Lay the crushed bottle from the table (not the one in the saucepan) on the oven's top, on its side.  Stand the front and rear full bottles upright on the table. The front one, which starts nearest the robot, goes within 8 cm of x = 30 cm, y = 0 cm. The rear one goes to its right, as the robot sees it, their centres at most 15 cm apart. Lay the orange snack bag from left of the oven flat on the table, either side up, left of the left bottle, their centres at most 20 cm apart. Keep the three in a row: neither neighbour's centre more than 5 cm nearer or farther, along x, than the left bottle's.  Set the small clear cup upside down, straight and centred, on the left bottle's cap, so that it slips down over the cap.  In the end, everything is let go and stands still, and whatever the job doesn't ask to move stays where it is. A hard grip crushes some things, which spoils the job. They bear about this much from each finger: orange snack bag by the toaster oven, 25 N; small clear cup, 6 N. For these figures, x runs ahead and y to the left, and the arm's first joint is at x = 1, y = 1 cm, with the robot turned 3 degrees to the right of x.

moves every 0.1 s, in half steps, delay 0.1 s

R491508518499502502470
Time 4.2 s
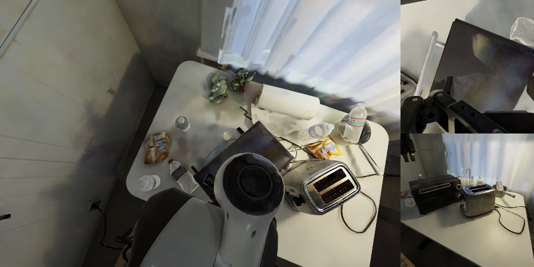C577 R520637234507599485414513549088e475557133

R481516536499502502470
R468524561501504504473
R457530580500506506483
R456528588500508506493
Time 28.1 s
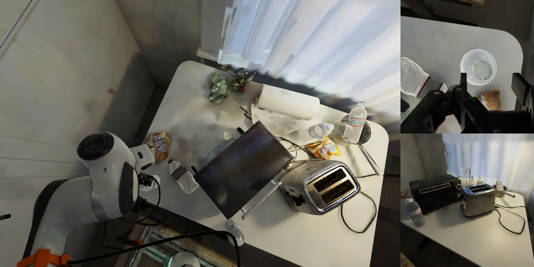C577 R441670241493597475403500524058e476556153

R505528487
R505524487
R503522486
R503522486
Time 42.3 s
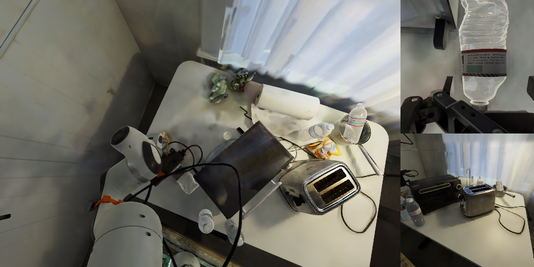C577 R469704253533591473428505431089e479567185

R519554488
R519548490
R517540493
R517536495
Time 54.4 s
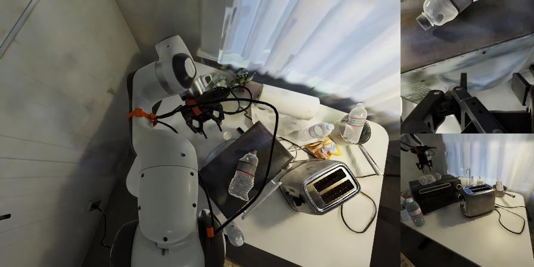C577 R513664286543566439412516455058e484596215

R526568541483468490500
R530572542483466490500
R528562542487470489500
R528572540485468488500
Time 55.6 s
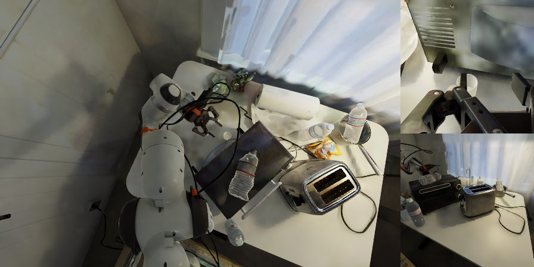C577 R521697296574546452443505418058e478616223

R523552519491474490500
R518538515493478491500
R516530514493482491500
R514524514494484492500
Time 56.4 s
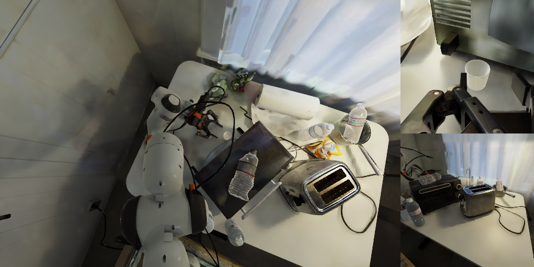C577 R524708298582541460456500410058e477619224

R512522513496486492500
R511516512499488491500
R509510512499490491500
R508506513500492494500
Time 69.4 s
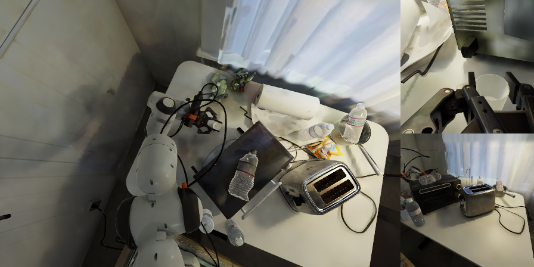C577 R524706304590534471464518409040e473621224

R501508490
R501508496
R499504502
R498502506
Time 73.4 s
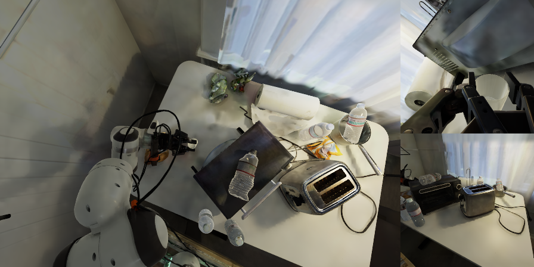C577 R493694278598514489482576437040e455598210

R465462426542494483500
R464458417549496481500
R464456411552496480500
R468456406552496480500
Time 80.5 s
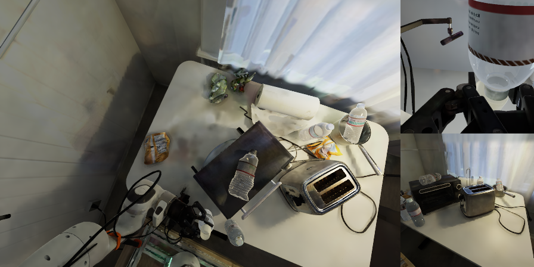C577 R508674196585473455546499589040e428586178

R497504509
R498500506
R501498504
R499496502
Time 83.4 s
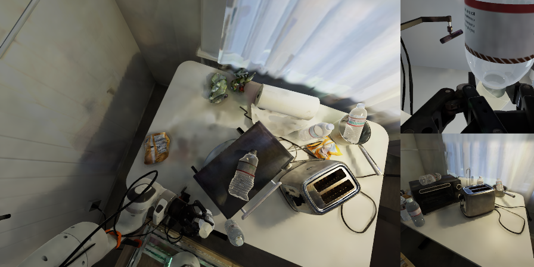C577 R509673197585472455547500588040e426588177

R504514499
R504516499
R506516500
R504514501
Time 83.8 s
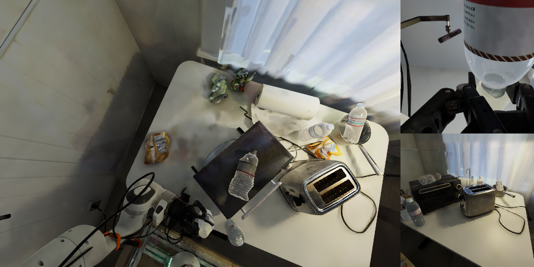C577 R509673197585472456546500589040e425588175

R502510501
R497506501
R495504502
R495502502
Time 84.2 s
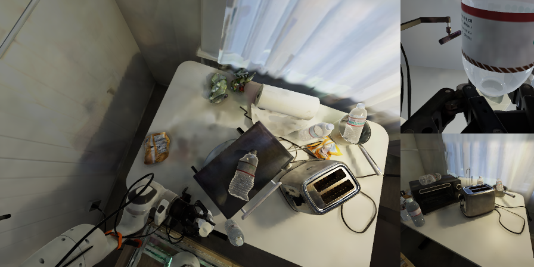C577 R510674197585472456546500589040e423590175

R497500503
R497500503
hold
hold
hold
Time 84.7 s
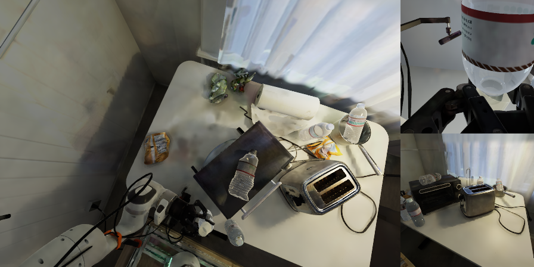C577 R510675197585472456546500589040e423590175

hold
hold
R501498498500500500518
R501498498500500500518
R501498498500500500515
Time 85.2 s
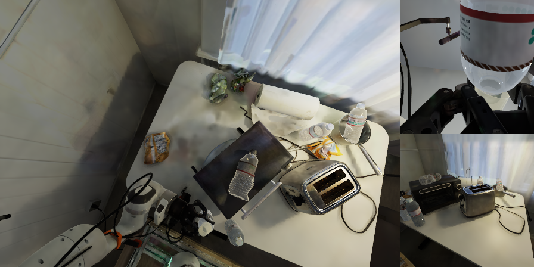C577 R509675198585473456546500589048e423590175

R501498498500500500506
hold
hold
hold
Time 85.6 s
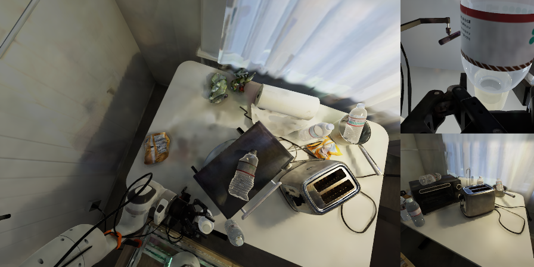C577 R509675197585473456546500589058e423590175

hold
hold
hold
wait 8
R494478504500500500516
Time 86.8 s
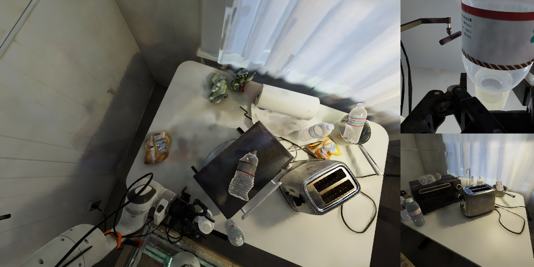C577 R509674197585473455547500589058e423590175

R486456510500500500516
R472438524504496514513e540430448
R461428537509492529500e572396430
R447452553510490544500
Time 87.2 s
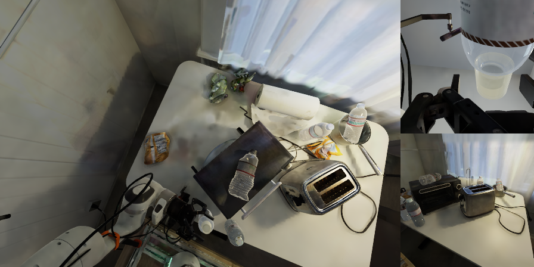C577 R508669199585474455547499588074e426585173

R439482563509488552500
R453500549506492543500
R456512559507492541500
R454520569507492541500
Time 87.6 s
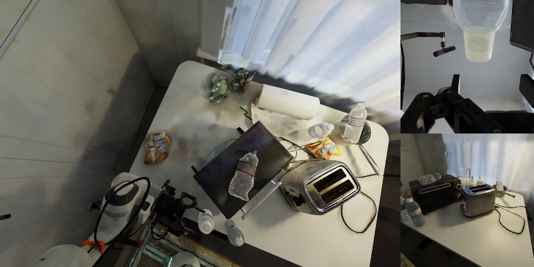C577 R500665206590494457543504590074e436573166

R459522568507490534500e520484490
R454526577508490537466e518486492
R448530581509488541466
R450530574506490536469
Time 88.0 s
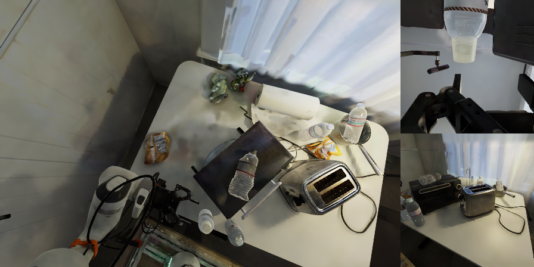C577 R495668214591512460540507592066e443569165

R443532575507490539479
R440534578509490541488
R445534570507492539500
R443534571507494541500
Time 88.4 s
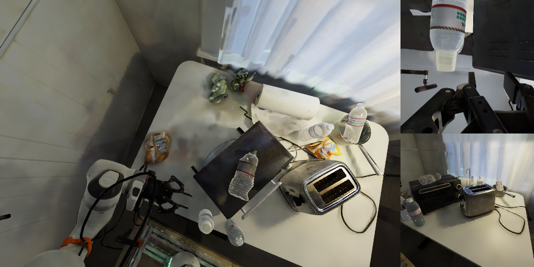C577 R489671224590528466533509594040e446567166

R439538576507494545500
R444534567507494541500
R440534572507492541500
R435536576508492543500
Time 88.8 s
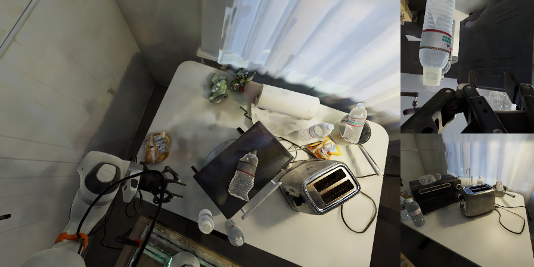C577 R483675233584546470529511595040e450566166

R438534567507492539500
R436534573507492539500
R431538575507490541500
R437534569506490536500
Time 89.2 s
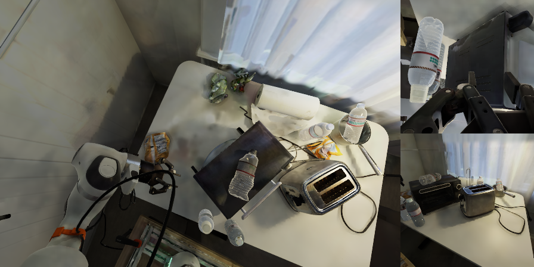C577 R476679243574562474524511596040e452565168

R433534574507490539500e501506520
R430536577509488541500
R435532568506490536500
R434532572507488539500
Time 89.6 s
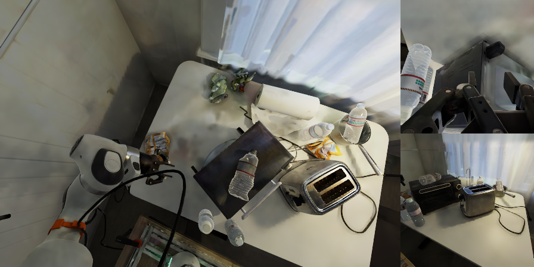C577 R469683252562575480519510598040e454565170

R428536576507488541500
R435534570506488536500
R433534574508488537500
R431538580510486538500
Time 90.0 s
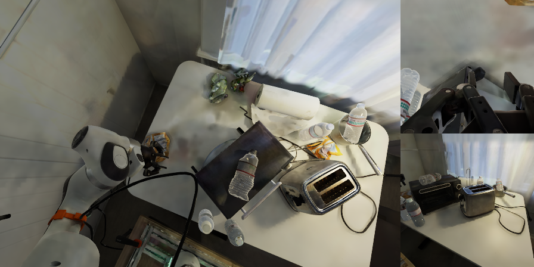C577 R462687261547587485515509598040e456565172

R438538571508488532500
R439540576508488532500
R434546583509486535500
R441544577509488529500
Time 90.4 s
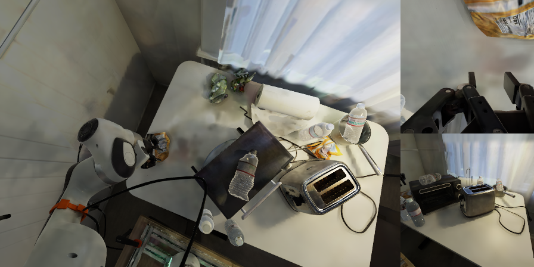C577 R455689270530595490510507599040e457566175

R446544574508488526500
R450544569508488524500
R451542565507488522500
R456542557507490517500
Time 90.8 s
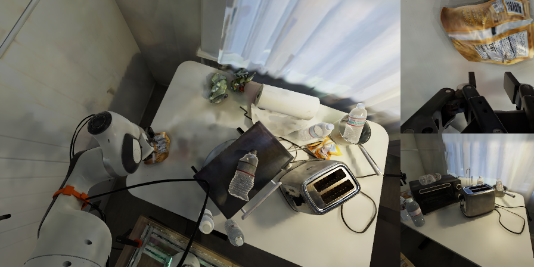C577 R448692278514599495506505600040e457567178

R464538549506490513500
R466538543505492510500
R469536538506492508500
R470536536504492508500
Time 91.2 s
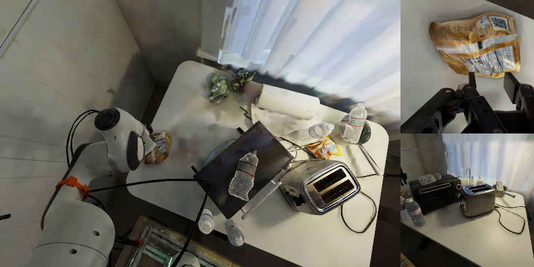C577 R445694283507600497504503600040e456569181

R473536535504492508500
R473536533504492508500
R475536534504494508500
R477534530504494506500
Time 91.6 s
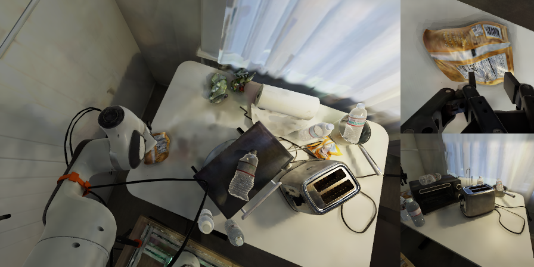C577 R443694285502600498503502600040e456570183

R481534525504494501500
R482532521503494499500
R483532517
R483532517
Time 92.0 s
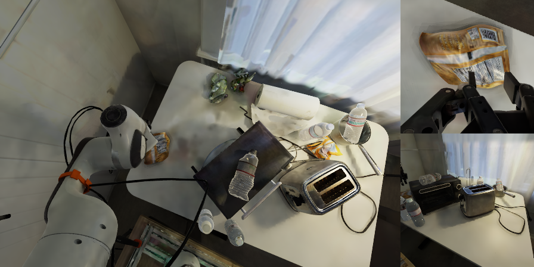C577 R442695286500600499502501600040e456571184

R485532518
R488530515
R494524511
R498514506
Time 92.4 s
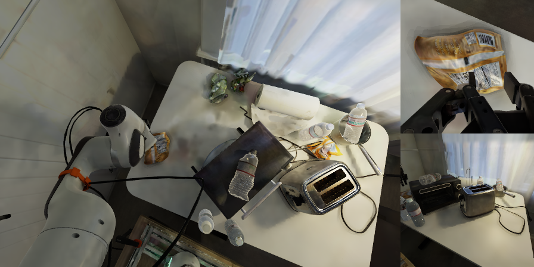C577 R441698288500600500500500600040e454572185

R499504502
R500496500
R499492497
R499492496
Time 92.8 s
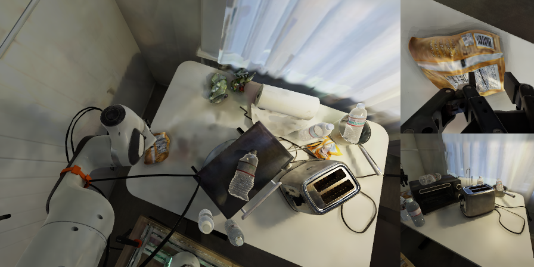C577 R440700289501600500500500600040e453574187

R500494494
R502494494
R502494494
R502494494
R503496492
R503498492
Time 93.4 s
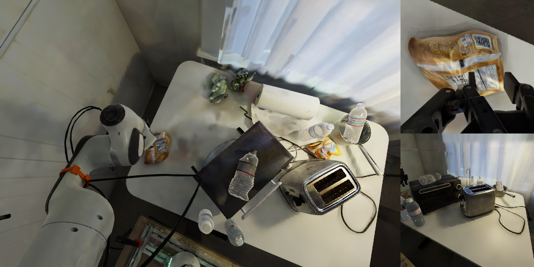C577 R440699289501600500500500600040e453574186

R503500492
R501502490
R501502492
R500500494
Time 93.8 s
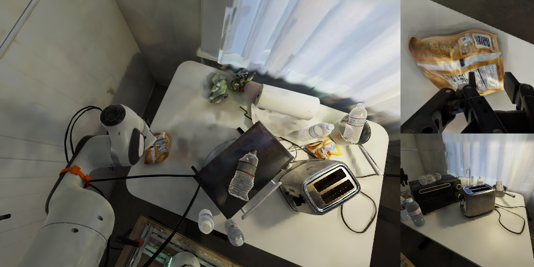C577 R440699289501600500500500600040e453573186

R499500496
hold
hold
hold
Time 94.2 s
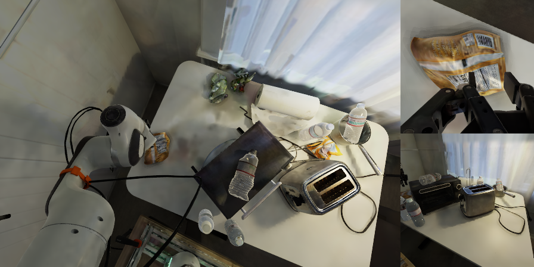C577 R440699288500600500500500600040e453573186

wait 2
R497522501500500500483
R496542501500500500483
R495560502500500500486
R493568508
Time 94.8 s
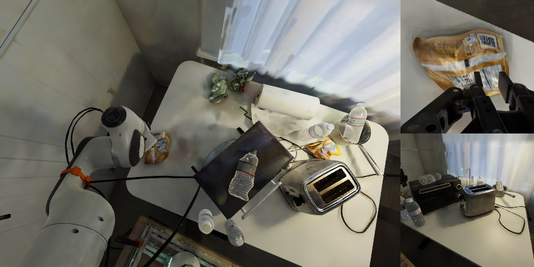C577 R440700287500600499500501600025e453574186

R494568517
R495562520
R497546520
R498538523
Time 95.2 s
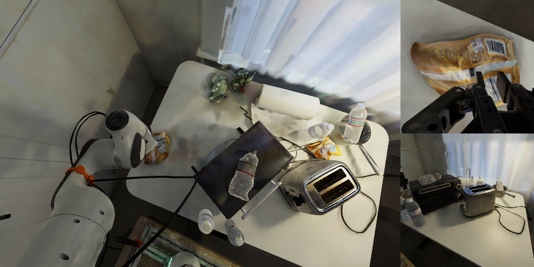C577 R440708286501600498500502600022e450576188

R498532523
R496532522
R496534522
R496536522
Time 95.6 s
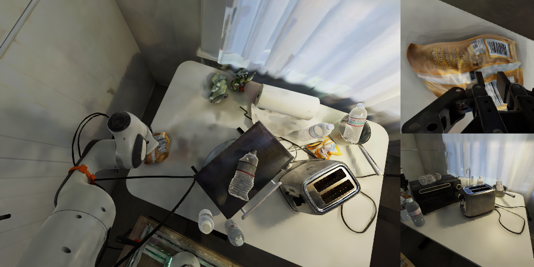C577 R440711286501600498500502600022e449578190

R496536522
R496530522
R496524522
R496520522
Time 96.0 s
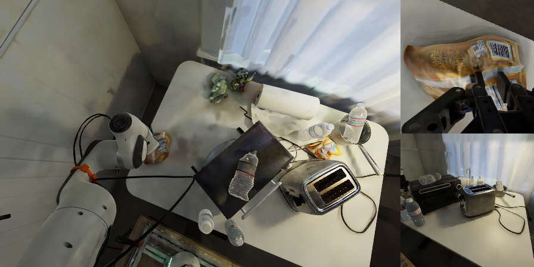C577 R440713286501600498500502600022e449579191

R498520523
R499518521
R498514516
R500514511
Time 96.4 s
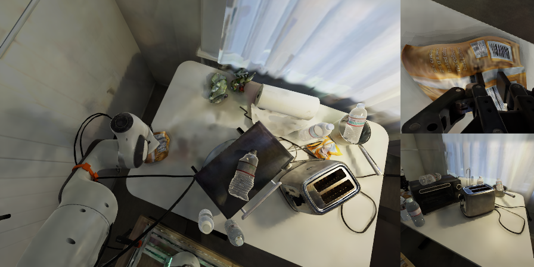C577 R439714288500600499500501600022e449579192

R500514506
R501512504
R501512504
R510512483
R521512459
R535512432
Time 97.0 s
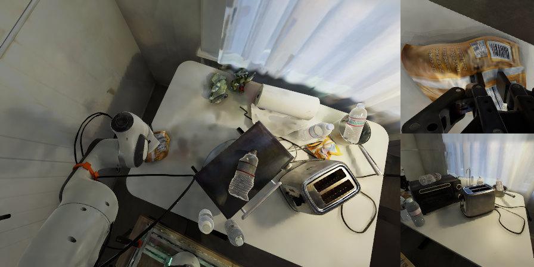C577 R440714288500600500500500600022e449579192

R546510406
R546506395
R548502383
R549500373
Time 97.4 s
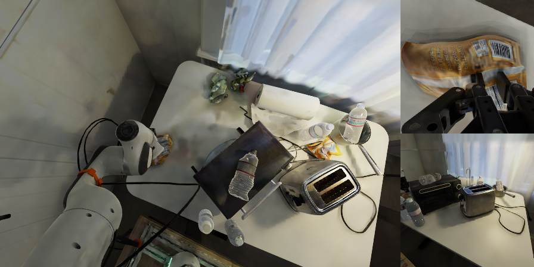C577 R444715282500600502500498600022e451576189

R545500380
R546500376
R549500373
R546500383494498498500
